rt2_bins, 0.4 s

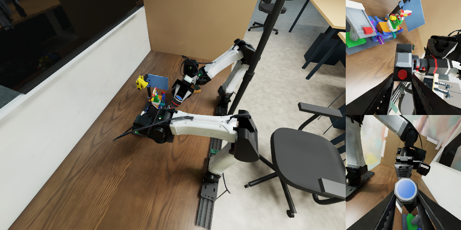R 244 38 277, 6 100 -1, 91 -5 41, 38. L 257 113 237, 10 -85 -52, -37 -52 77, 33. Camera 117 508 782, 19 -59 -79, -95 -31 0

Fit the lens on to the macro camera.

0 129 129 127 128 128 128 186 128 128 128 128 128 128 205
